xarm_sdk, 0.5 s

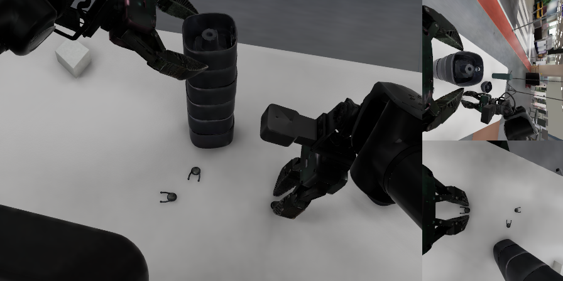R 515 -136 16, -6 40 -91, 99 12 -1, 27. L 641 9 220, 27 -78 -56, -95 -32 0, 95. Camera -13 -144 951, 55 13 -83, 23 -97 0
right.set_servo_cartesian([515.4, -136.1, 15.7, -179.6, -24.0, 97.0])
right.set_gripper_position(240)
left.set_servo_cartesian([641.4, 9.2, 220.4, -179.7, -55.6, -71.7])
left.set_gripper_position(849)

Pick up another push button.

right.set_servo_cartesian([516.1, -135.8, 12.2, -179.6, -24.0, 97.2])
right.set_gripper_position(243)
left.set_servo_cartesian([641.4, 9.4, 220.4, -179.6, -55.6, -71.7])
left.set_gripper_position(846)
